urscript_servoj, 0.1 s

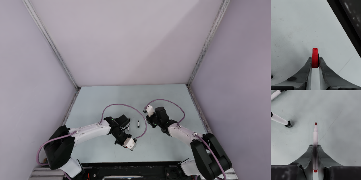R joints 23 83 39 3 -17 -18, 317 -132 74, 55 54 -63, 73 -68 5, 8. L joints -48 97 61 -48 35 75, 153 34 61, -37 -46 -81, -82 58 4, 12. Camera -86 -54 864, 68 2 -74, -1 -100 -3
servoj([0.4032, 1.4556, 0.6729, 0.0530, -0.2974, -0.3168]) # right
rq_move(233) # right
servoj([-0.8381, 1.6962, 1.0650, -0.8414, 0.6146, 1.3120]) # left
rq_move(223) # left

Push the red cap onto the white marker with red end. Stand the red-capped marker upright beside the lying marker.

servoj([0.4782, 1.4097, 0.8093, -0.0975, -0.2342, -0.4414]) # right
rq_move(255) # right
servoj([-0.7214, 1.5473, 0.9743, -0.7930, 0.7221, 1.2652]) # left
rq_move(255) # left
